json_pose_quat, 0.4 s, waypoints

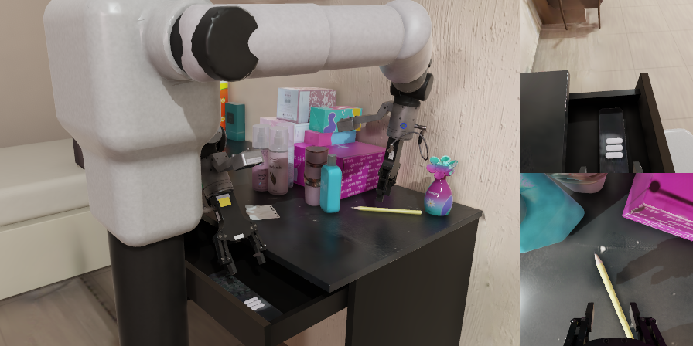R 544 -100 50, -4 12 -99, 96 29 -1, 43. L 147 -84 -3, -2 -61 -79, -100 4 0, 59. Camera -311 -697 411, 60 74 -30, 78 -63 0
{"right": {"position": [0.544, -0.100, 0.050], "rotation": [0.052, -0.595, -0.801, -0.034], "gripper": 0.043}, "left": {"position": [0.147, -0.084, -0.003], "rotation": [0.231, 0.656, -0.682, 0.224], "gripper": 0.059}}

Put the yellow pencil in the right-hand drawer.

{"right": {"position": [0.544, -0.100, 0.051], "rotation": [0.051, -0.594, -0.802, -0.035], "gripper": 0.044}, "left": {"position": [0.149, -0.085, 0.022], "rotation": [0.234, 0.655, -0.682, 0.226], "gripper": 0.060}}
